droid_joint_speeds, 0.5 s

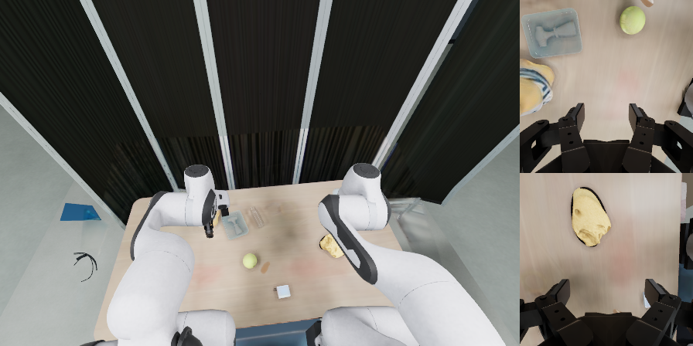R joints -1 -41 1 -154 1 114 46, 331 -246 312, 2 0 -100, -100 2 -2, 85. L joints 3 -31 -5 -152 0 117 31, 354 244 276, -6 5 -100, -97 -23 4, 52. Camera -82 46 1112, 65 -1 -76, -2 -100 -1

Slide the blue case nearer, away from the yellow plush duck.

[0.00, 0.00, 0.00, 0.00, 0.00, 0.00, 0.00, 0.00, 0.17, 1.08, -0.35, 0.66, 0.08, 0.12, -1.74, 0.41]
